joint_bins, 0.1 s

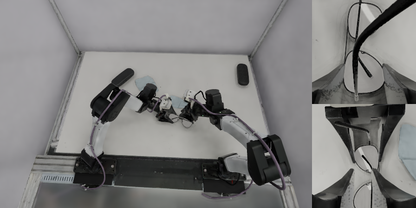R joints 20 72 33 -1 -44 -28, 255 -107 111, 31 83 -46, 93 -36 -3, 23. L joints -35 127 62 29 69 35, 274 -69 18, -32 -92 -25, -95 33 0, 50. Camera -182 -12 960, 49 4 -87, 5 -100 -2

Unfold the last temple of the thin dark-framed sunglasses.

126 130 127 127 128 125 123 128 128 128 128 128 128 19
